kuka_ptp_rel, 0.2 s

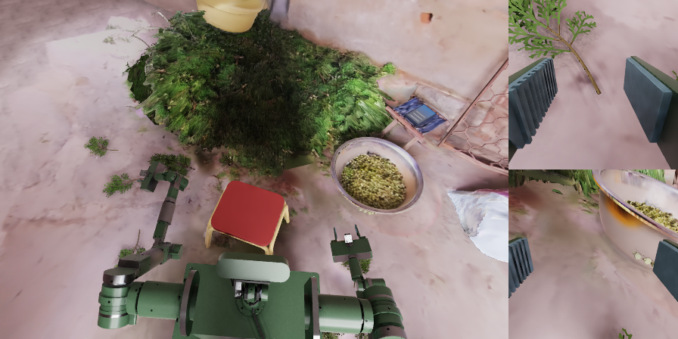R joints 70 -68 -82 -128 13 40 -6, 394 -403 170, 93 -1 -37, 10 -95 29, 86. L joints -118 -92 92 -65 51 77 -90, 648 614 74, 30 73 -61, 95 -23 20, 48. Camera -128 -4 1405, 55 2 -84, 7 -100 2

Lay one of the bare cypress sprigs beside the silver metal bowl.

L: PTP_REL {A1 -0.92, A2 0.55, A3 0.08, A4 5.12, A5 0.20, A6 -2.75, A7 -3.20}
L: GRIP(28.0)
